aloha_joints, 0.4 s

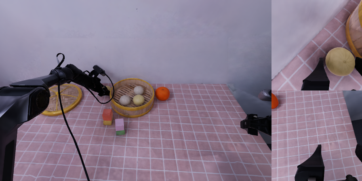R joints -10 56 -35 -1 40 0, 242 -349 163, 55 -12 -82, -20 -98 1, 70. L joints 0 140 -111 -44 46 75, 568 184 22, 40 -48 -78, -76 -65 1, 66. Camera 13 26 522, 74 -1 -67, -1 -100 0
[0.008, 2.448, -1.932, -0.765, 0.809, 1.305, 0.67, -0.179, 0.974, -0.614, -0.015, 0.699, 0.008, 0.70]

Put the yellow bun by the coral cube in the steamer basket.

[0.006, 2.448, -1.934, -0.765, 0.806, 1.305, 0.63, -0.179, 0.974, -0.614, -0.015, 0.699, 0.008, 0.70]
